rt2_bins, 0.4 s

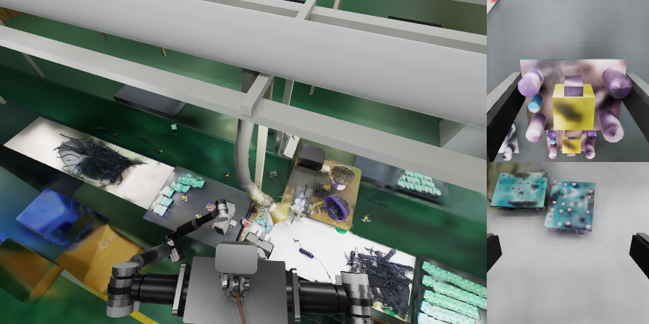R 347 -114 63, 66 -27 -70, -43 -90 -6, 73. L 369 87 124, -2 -7 -100, -95 32 -1, 51. Camera -94 -28 1434, 57 3 -82, 5 -100 0

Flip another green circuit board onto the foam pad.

0 133 123 118 117 127 123 29 128 127 118 138 125 129 129
